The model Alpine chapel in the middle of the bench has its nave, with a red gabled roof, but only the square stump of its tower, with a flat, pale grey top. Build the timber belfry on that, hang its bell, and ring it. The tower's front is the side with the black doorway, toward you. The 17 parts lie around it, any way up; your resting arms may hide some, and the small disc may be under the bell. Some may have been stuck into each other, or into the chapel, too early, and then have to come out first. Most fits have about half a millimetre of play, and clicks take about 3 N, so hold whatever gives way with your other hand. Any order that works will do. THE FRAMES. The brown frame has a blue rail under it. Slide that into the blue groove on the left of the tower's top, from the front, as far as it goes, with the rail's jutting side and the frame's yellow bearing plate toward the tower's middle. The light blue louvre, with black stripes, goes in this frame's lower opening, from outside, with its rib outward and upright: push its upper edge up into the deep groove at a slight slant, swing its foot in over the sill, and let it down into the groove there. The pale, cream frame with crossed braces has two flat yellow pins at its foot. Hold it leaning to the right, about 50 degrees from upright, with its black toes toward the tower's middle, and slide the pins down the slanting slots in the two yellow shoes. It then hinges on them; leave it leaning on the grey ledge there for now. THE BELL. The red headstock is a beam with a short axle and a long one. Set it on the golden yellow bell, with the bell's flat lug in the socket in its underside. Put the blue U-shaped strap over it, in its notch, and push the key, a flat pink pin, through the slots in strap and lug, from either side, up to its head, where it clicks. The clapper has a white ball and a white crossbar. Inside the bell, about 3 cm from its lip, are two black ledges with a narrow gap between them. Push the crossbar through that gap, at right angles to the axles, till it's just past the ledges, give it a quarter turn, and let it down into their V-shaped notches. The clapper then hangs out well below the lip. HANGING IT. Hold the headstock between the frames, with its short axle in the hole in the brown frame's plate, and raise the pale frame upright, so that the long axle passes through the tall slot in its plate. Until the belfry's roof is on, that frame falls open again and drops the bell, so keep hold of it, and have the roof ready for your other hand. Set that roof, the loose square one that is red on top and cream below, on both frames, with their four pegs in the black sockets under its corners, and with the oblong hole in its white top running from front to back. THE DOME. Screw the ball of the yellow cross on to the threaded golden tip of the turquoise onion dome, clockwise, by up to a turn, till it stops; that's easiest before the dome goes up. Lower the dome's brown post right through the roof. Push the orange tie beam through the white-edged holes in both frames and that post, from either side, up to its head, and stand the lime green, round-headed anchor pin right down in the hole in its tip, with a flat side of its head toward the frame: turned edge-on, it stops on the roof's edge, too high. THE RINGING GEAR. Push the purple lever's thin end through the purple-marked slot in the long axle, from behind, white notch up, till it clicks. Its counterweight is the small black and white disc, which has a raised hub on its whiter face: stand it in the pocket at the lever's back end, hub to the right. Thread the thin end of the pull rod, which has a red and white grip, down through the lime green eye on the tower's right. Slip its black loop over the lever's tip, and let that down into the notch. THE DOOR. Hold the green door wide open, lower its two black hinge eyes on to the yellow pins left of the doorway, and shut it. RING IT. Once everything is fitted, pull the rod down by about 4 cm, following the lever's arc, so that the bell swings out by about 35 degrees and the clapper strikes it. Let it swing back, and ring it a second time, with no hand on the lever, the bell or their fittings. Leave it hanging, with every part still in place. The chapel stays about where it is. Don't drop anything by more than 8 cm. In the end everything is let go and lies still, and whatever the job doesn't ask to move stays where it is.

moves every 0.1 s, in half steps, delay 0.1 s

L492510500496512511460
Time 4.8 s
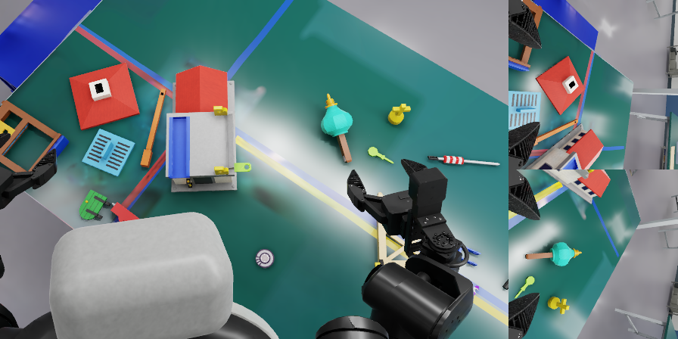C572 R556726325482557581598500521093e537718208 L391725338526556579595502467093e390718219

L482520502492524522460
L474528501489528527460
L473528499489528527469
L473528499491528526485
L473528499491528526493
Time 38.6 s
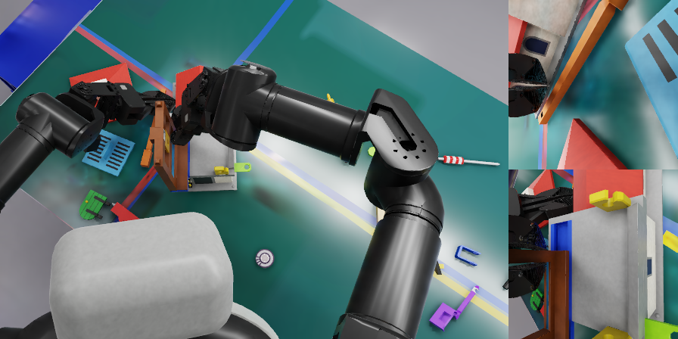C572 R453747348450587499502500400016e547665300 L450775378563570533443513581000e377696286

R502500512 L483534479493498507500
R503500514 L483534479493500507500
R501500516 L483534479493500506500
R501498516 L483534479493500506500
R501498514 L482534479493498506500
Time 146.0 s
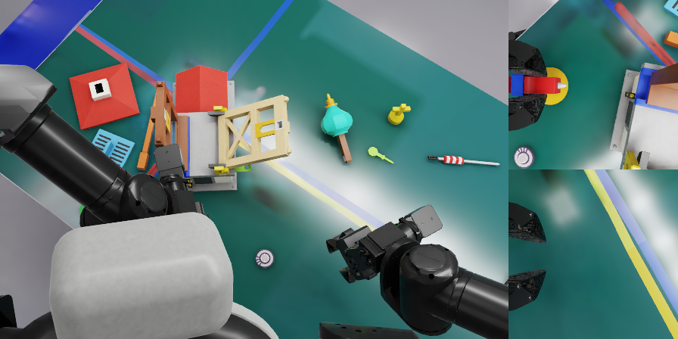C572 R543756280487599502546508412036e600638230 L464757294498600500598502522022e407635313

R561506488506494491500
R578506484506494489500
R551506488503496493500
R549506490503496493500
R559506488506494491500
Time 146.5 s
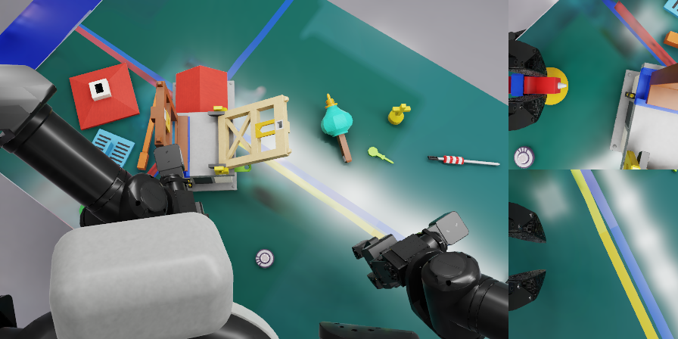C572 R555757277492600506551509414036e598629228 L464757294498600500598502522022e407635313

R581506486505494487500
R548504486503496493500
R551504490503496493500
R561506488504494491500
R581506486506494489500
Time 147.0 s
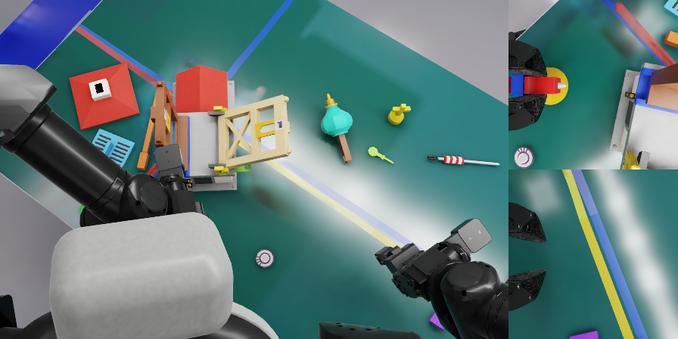C572 R572758275501599511557509418036e596621227 L464757294498600500598502522022e407635313

R548504486503496493500
R551504488502496491500
R559506488506494491500
R578506484506494489500
R550504486503498493500
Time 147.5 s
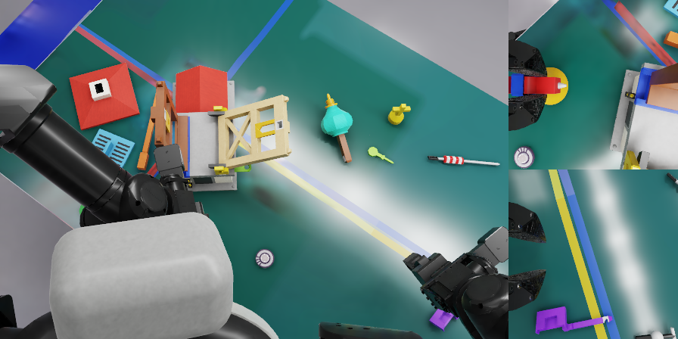C572 R585759273508598516561508421036e594617227 L464757294498600500598502522022e407635313

R551504488503496493500
R561506488507494493500
R580506482506494489500
R550504486502496491500
R549504488502496491500
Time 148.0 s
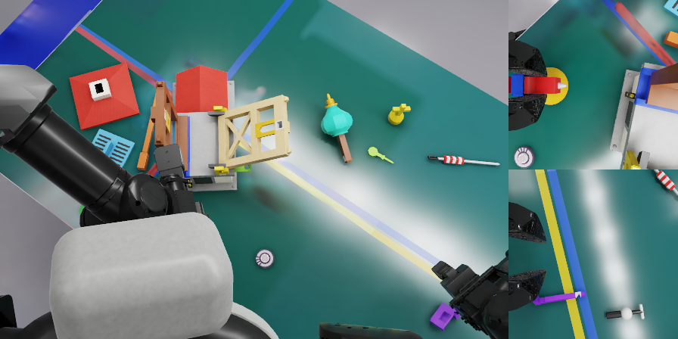C572 R599760270514597520565507424036e593615227 L464757294498600500598502522022e407635313

R559506490506494491500
R578506484506494489500
R548506486503496495500
R549506488503496493500
R559508488504494491500
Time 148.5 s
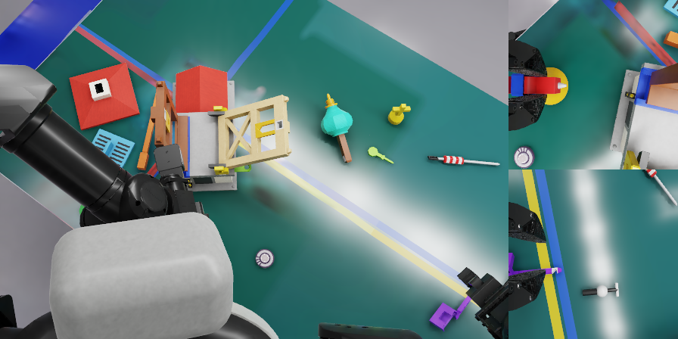C572 R615761268520594527570505429036e594616227 L464757294498600500598502522022e407635313

R570508484506494491500
R546506487503496493500
R537510491501498496500
R534514497503496495500
R536512497503496495500
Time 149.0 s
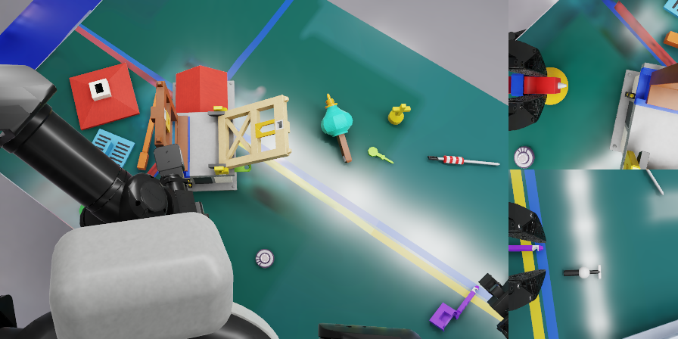C572 R626762266524592530573504432036e595619227 L464757294498600500598502522022e407635313

R525512495
R522510498502498498500
R516508499
R512508498502500498500
R512506498
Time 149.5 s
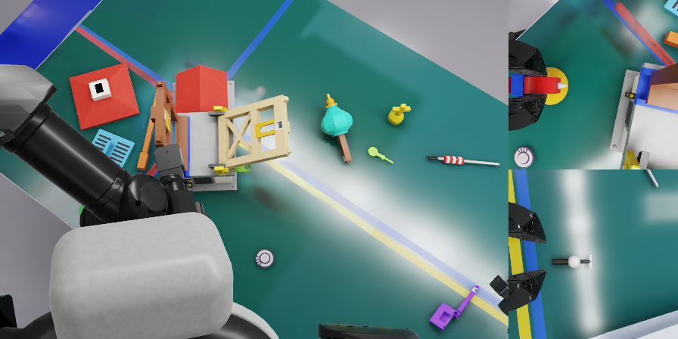C572 R631764266526591532574503433036e596622227 L464757294498600500598502522022e407635313

R509508496502498500500
R512506500
R512506498
R506504499
hold
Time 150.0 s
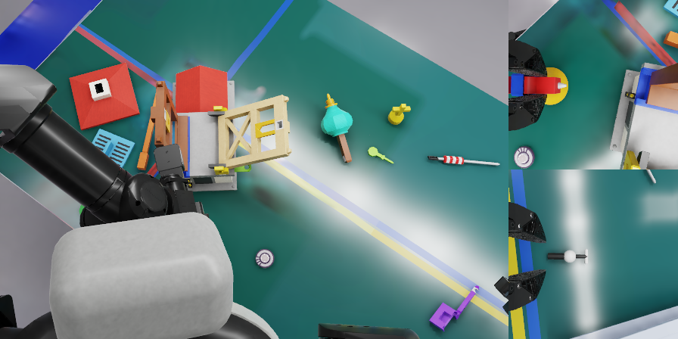C572 R633765265526591533574503433036e597624227 L464757294498600500598502522022e407635313

hold
hold
R504516507500500498500
R506528511
R504526511498502500500
R508520509
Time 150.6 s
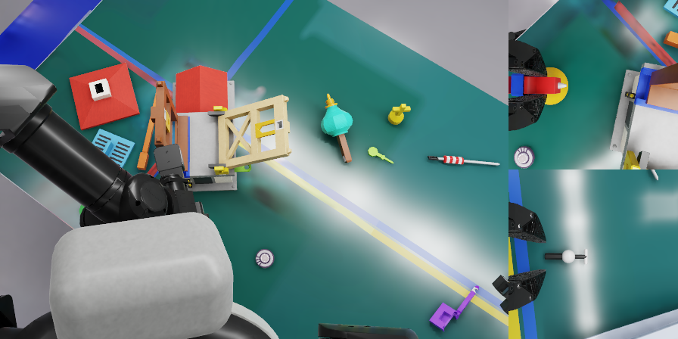C572 R634769266526591532574502433036e598627227 L464757294498600500598502522022e407635313

R508516511
R506516507
R505514505
R505512505
R503512505
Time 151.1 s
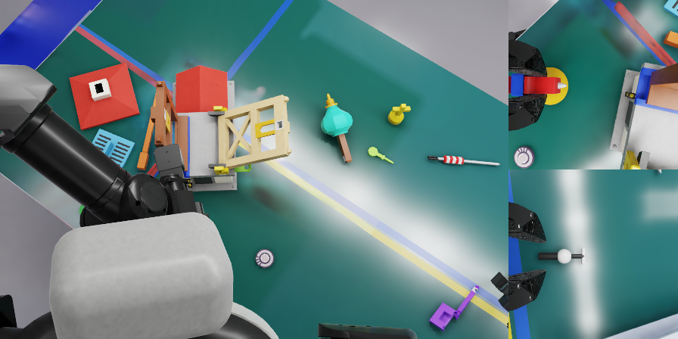C572 R635773268527591532574502432036e599631227 L464757294498600500598502522022e407635313

R503512505
R505510505
R504506501
hold
hold
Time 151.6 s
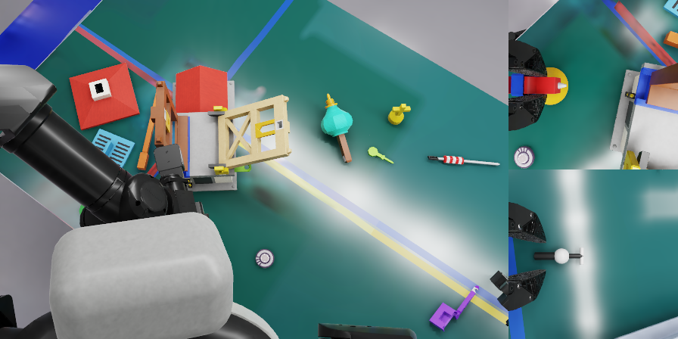C572 R636775269527591532574502432036e599634227 L464757294498600500598502522022e407635313

hold
hold
R500502500500500498464
R500500500500500498464
R496500501500500500473
R498500500500500500491
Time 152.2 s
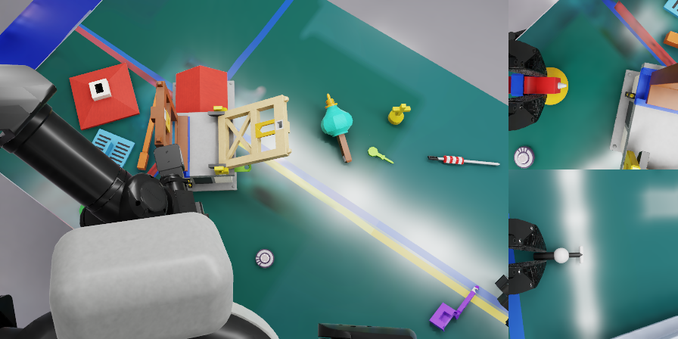C572 R636775269527591532574501432011e599631227 L464757294498600500598502522022e406633312

R498500500500500500491
R498500500500500500491
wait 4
R493468506502498500491 L502468502
R488436511506496499491 L502436502
R464424532517492493491 L513408524503502495490
R434432548522488489491 L518398541505504493490
R418454541519488494491 L518410551505504495490
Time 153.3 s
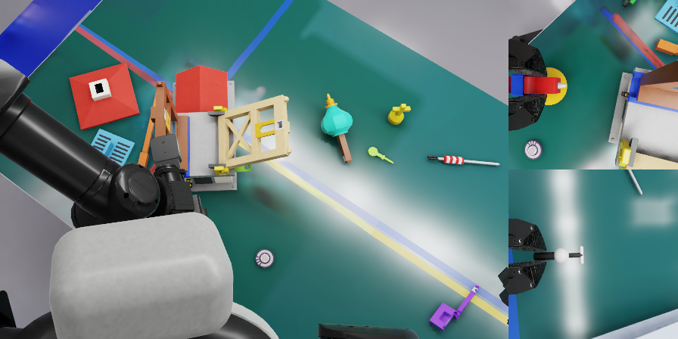C572 R628762275529586543578504437011e597625227 L465742297498600500598502521022e401626310

R438460535517492494491 L518428549503504495490
R445464531515494495491 L518436547503502495490
R464478522510496498491 L513456534
R466480521509494496491 L513458534503500495490
R459470531513492493491 L512450538501502496490
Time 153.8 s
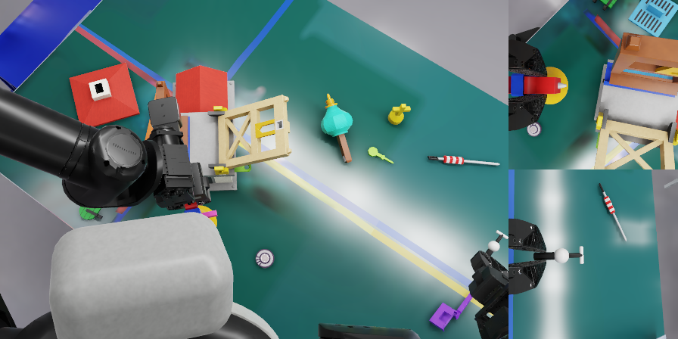C572 R617753283531578555582508443011e596622226 L467729306501600501598499518022e395617306

R442468534515492495491 L518438549503502495490e486468480
R463482520510496498491 L513456536e495474487
R461484518510494498491 L511456535505502497490
R456474527513492493491 L511450536
R442472534515492495491 L516438550503502495490
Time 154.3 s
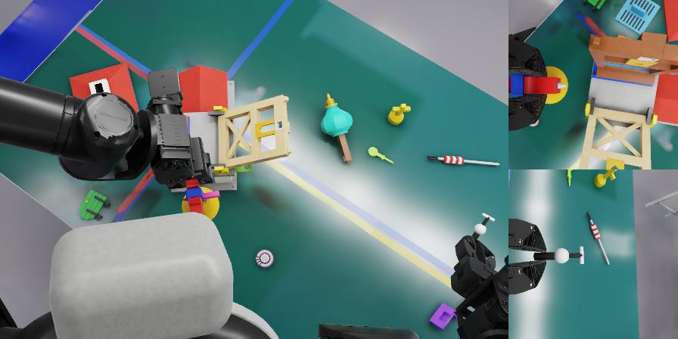C572 R603745292530568567587510451011e597625226 L470716316503600503599497516022e392613303

R463484520510496498491 L513456536
R461484520510496498491 L513458534503500495490
R455476528513494493491 L513450536503502495490
R438474535515490495491 L516436548503502495490
R462484522509494496491 L513456532
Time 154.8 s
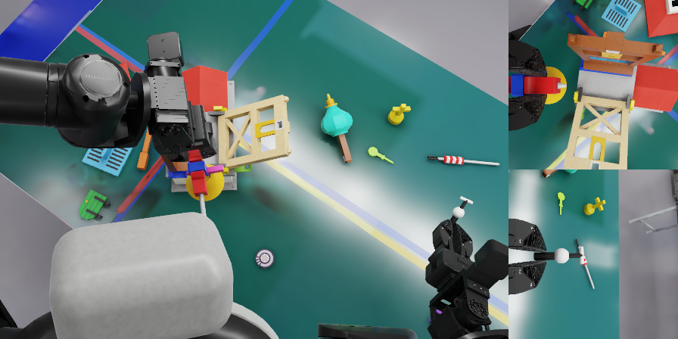C572 R593740299529560575590511457011e599630226 L472706324505600504599495514022e391611301

R462484522511496496491 L513456534503500495490
R451478530515494495491 L513448536503502495490
R440476539517490494491 L516436548503502495490
R466486525511494496491 L513456532
R462486524511494496491 L515458532503502495490e511486496
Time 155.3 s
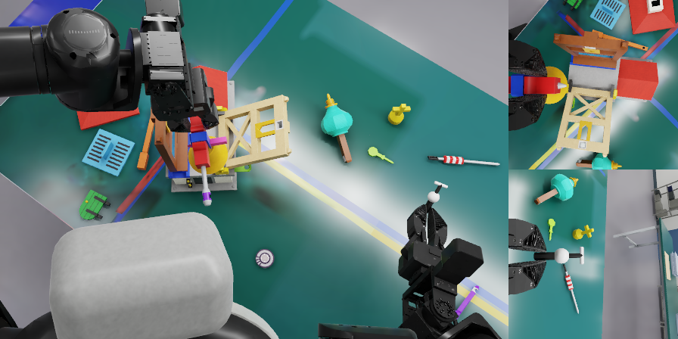C572 R581735305526550583592512464011e600639226 L474695333508600506599492513022e392610301

R451484528513494493491 L513450534503504495490e515484495
R436480537517492494491 L514438548504502497490
R460486526512494498491 L511458533
R462488524511494496491 L515458532503502495490
R448486527515492493491 L513452534503504495490
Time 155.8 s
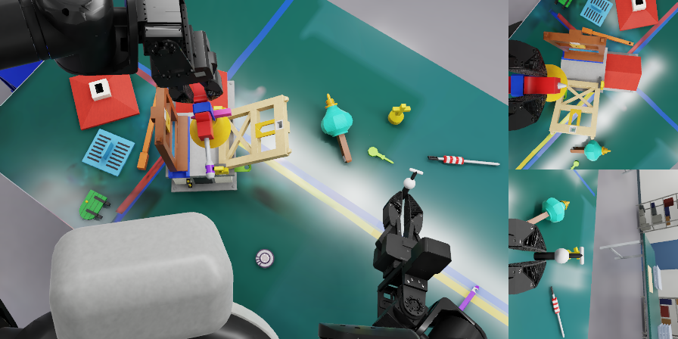C572 R569731311524540589595510470011e600649226 L476685341510599506599490511022e395608300

R433484534517492494491 L515440544503502495490e528486498
R460490522511496496491 L514458528e525484495
R458490523511494496491 L505480515
R448492527515492493491 L501496504
R433488532517492494491
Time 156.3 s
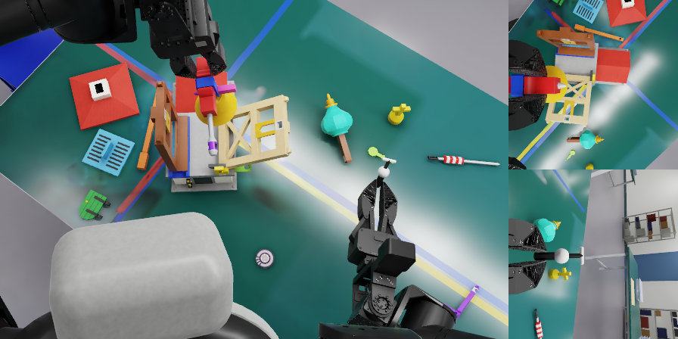C572 R554728317519528594597509478011e599661228 L478678347512599508599488510022e398606300

R460492522511496496491
R458492523511496496491
R448492525515494493491 Le505488493
R433488530517490494491 Le507488493
R459494520511494496491
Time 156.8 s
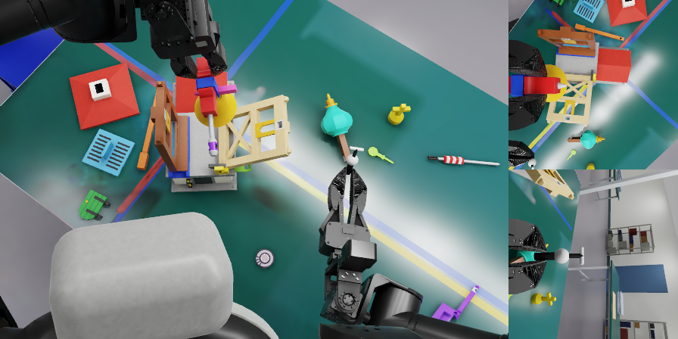C572 R539726323513514598599506486011e595676230 L478677347511599508599488509022e399606300

R460494522511496496491
R446492527513494493491
R433488530517492494491
R457492521511494496491e477542498
R457496521509494496491e475540497
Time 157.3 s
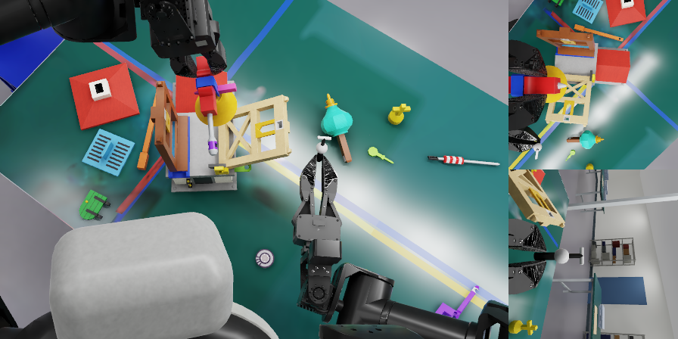C572 R527724328508504600600504491011e590686233 L478677347512599508599488510022e399605300

R447494523513494493491
R432492528517492494491
R457494521511496496491
R457494521511496496491
R444492526513492493491 Le505490495
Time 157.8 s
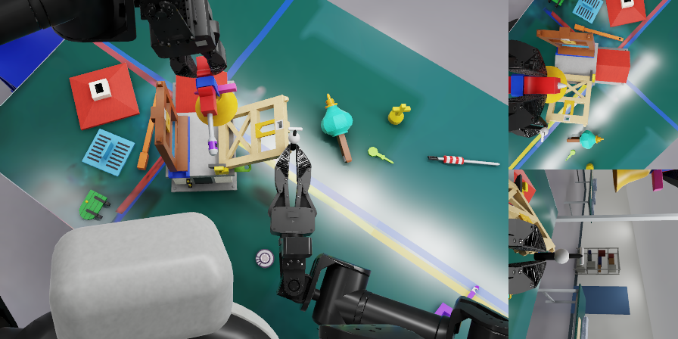C572 R513722334503491600600499497011e582697236 L479677347512599508599487509022e400605299

R433492530515490493491 Le505490495
R457494521511494496491
R457496519511494496491
R444494524513494493491
R434492528515492493491
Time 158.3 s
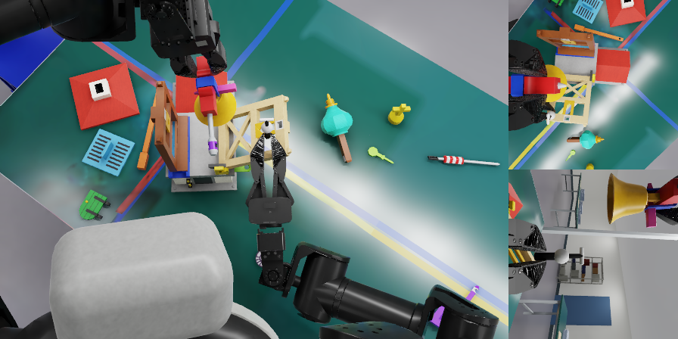C572 R499719339496480598600494503011e574703240 L479677347512599508599488509022e400604299

R453494520511494496491
R466492515507496496491
R466488513507496494491
R468486513507496496491
R474490511505496497491
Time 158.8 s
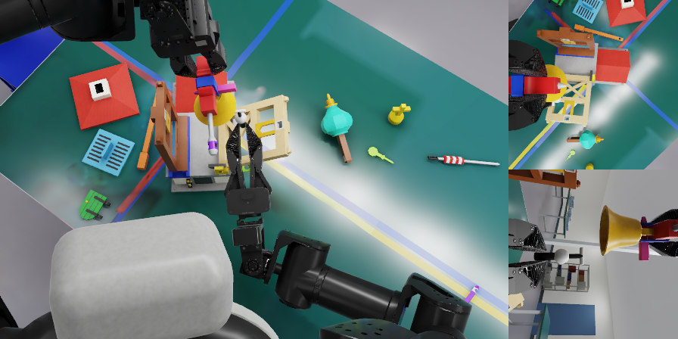C572 R491717342492473596599491506011e569708244 L478677347512599508599488510022e400604299

R479492508505496497491
R483494507
R485496507
R487496505502498498491
R489496504504498497491
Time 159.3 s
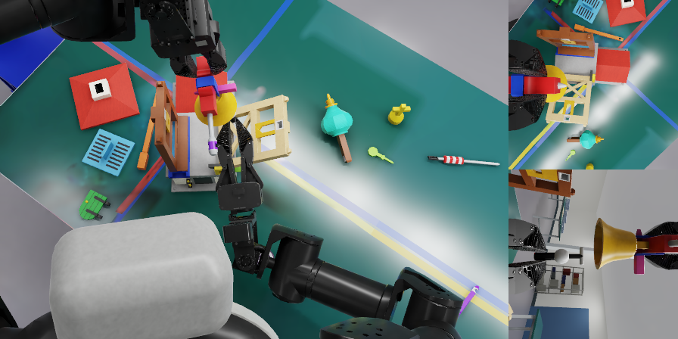C572 R487715344490471595599489508011e566709246 L479677347512599508599488510022e400604299

R489496504
R487496505502498500491
R491498504
R496500503
hold
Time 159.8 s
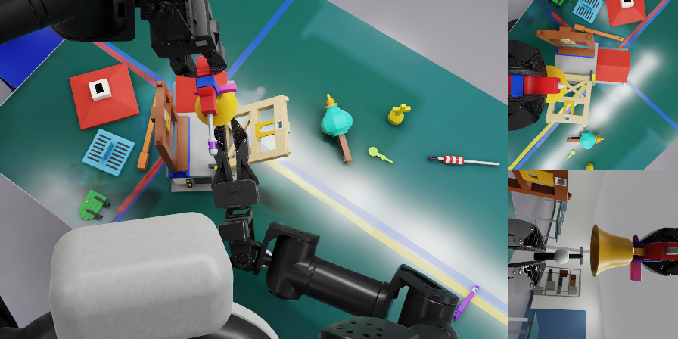C572 R485714345488469594599489508011e565709247 L479677347512599508599488510022e400604299

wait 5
R495502497
R493502493500498500491
R492502491
R494502491498498502491
R494502489
R494500489498496502490
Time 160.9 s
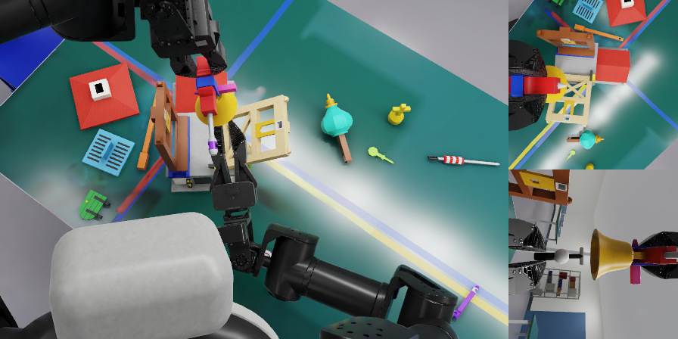C572 R483714343487470594599489510011e565709247 L479677347512599508599488510022e400604299

R496500493
hold
R500496498
R498492498
R498488498
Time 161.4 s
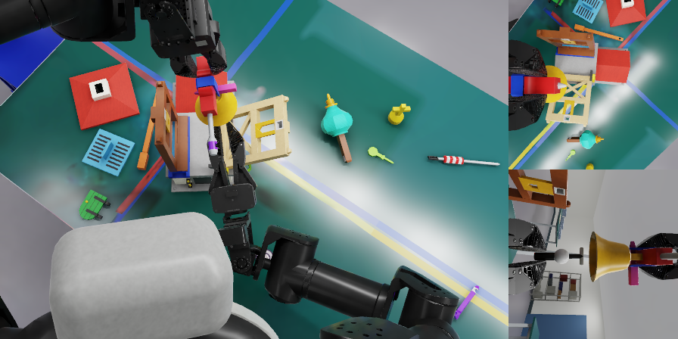C572 R482714342486470594599490511011e565709247 L479677347512599508599488510022e400604299

R500492500
R502490500
R502488502
R500486500
R500490500
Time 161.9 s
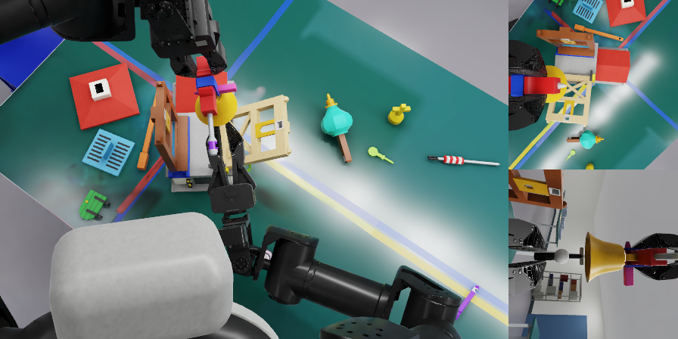C572 R482711342486470594599490512011e566709247 L479677347512599508599488510022e400604299

R500490500
R500488502
R500484502
R500490502
R500490500
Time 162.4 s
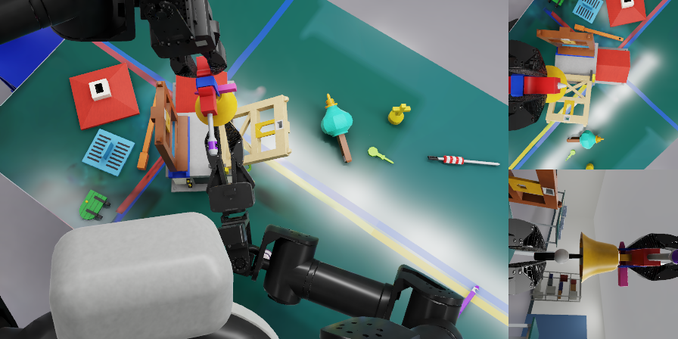C572 R482709342486470594599490511011e567708247 L479677347512599508599488510022e400604299

R500488500
R500484500
R502490502
R502490502
R500488502
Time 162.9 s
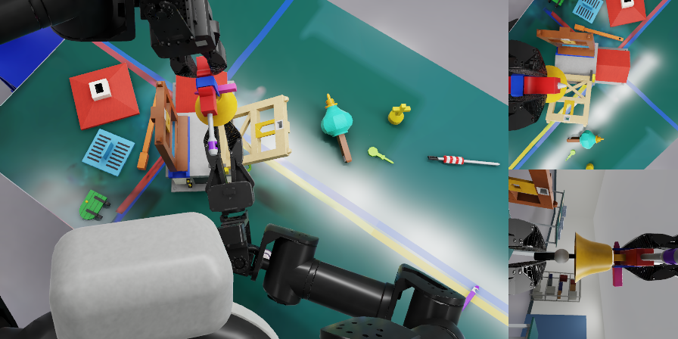C572 R482708342486470594599490511011e567708247 L479677347512599508599488510022e400604299

R500484500
R500490500
R500490502
R500488502
R500484500
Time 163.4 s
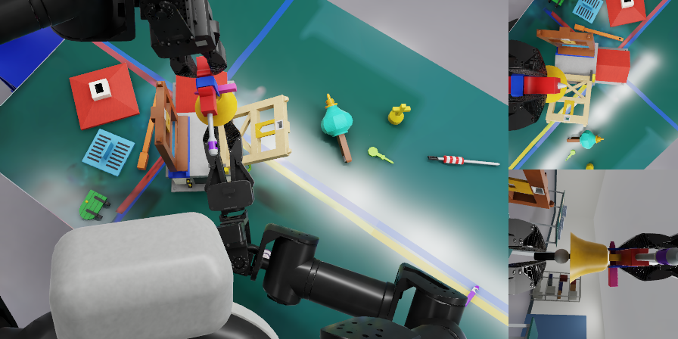C572 R482705342486470594599490511011e568707247 L479677347512599508599488510022e400604299

R500490500
R500490500
R500488502
R500484502
R502490502
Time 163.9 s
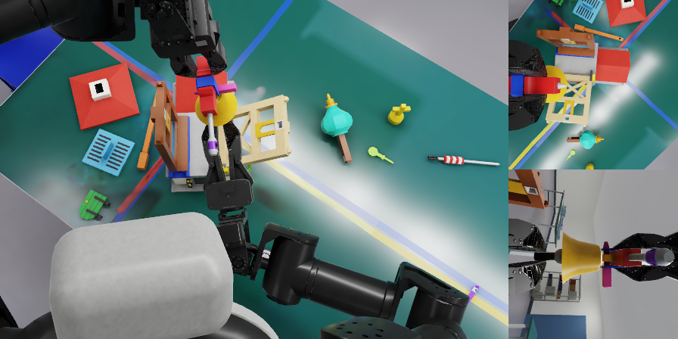C572 R481703342486470594599490511011e568707247 L479677347512599508599488510022e400604299

R502490500
R500488500
R500484500
R500490502
R500494502
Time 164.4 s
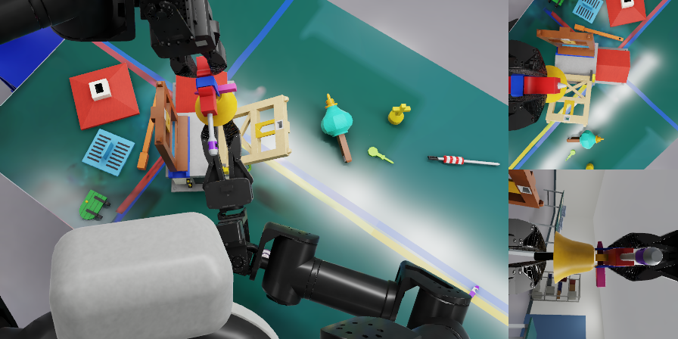C572 R481701341486470594599490511011e569706248 L479677347512599508599488510022e400604299

R500498500
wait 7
R500500500502500498491 L500502498
R500496500
R500494500
R498494500
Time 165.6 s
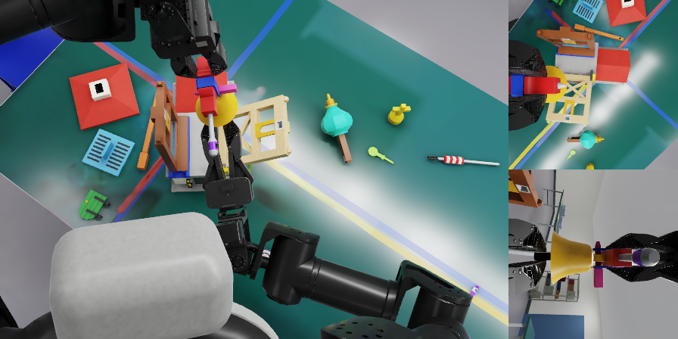C572 R481700341486470594599489511011e569706248 L479677346512599508599488509022e400604299

hold
hold
hold
L496500501498486498490
L492502500498470498490
L489502498498464498490
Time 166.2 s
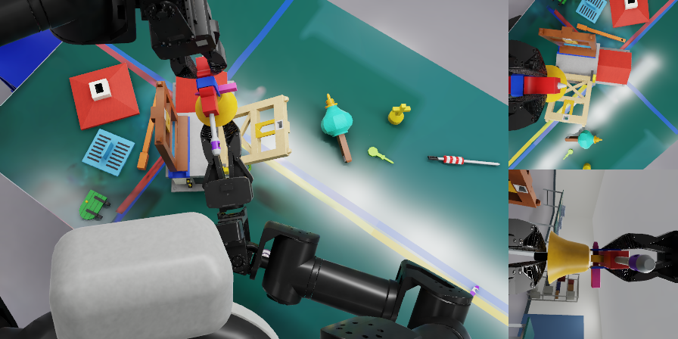C572 R481699342486469594599489511011e569706248 L478678347512599508597487520022e399602298

L491500496496466499490
L491500496496466499490
L493500495498466498490
L493500493498466500490
L493502493498466500490
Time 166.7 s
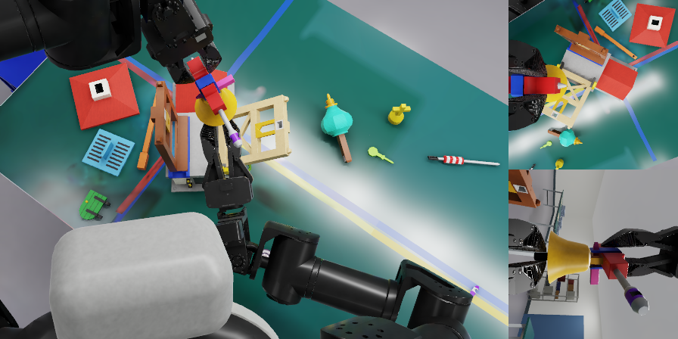C572 R481699342486469594599489511011e569706248 L476678346511599508585486551022e399598294

L494502493498466500490
L494502493496466499490
L494500493496466499490
L494502493498466498490
L496502493498466500490
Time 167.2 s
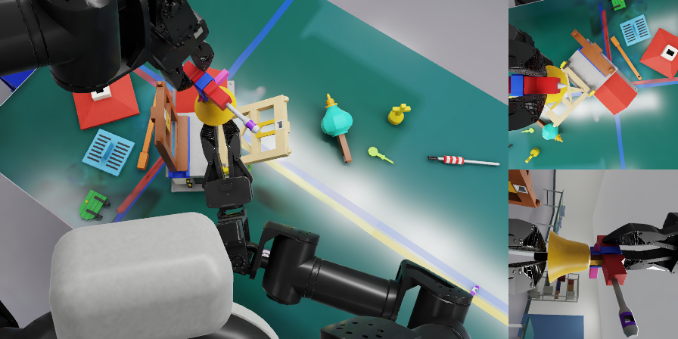C572 R481699342486469594599489511011e569706248 L474678345509599509564487576022e401595291

L498500490498466500490
L502498489498466498490e511502504
L500498490498466498490e509504506
L504502489495466497490
L502500491496466499490
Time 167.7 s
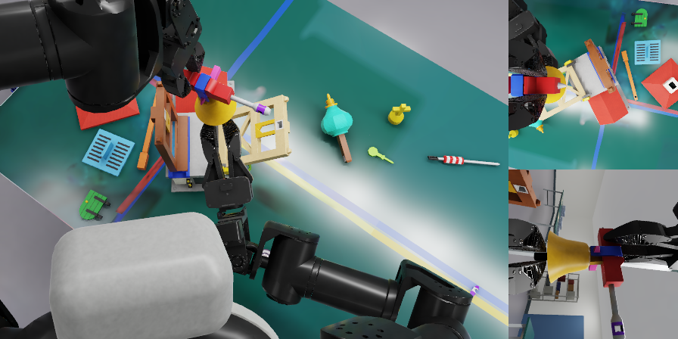C572 R481699342486469594599489511011e569706248 L472678343507599508536489593022e404594291

L505500493498466498490
L505498493498466498490
L504498491498466498490
L505498493497466496490e515514515
L507500493497466496490e516516517
